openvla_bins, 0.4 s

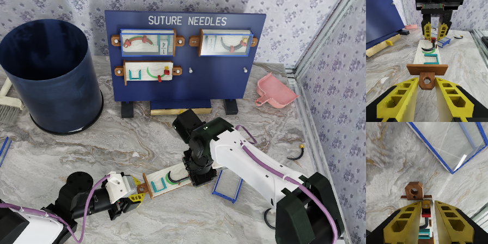R 35 151 815, -10 50 86, 38 81 -44, 22. L -121 186 790, 81 -10 57, 41 80 -43, 28. Camera 841, 11 -51 -85

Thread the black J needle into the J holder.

129 127 127 115 105 140 60 128 129 128 127 128 129 39
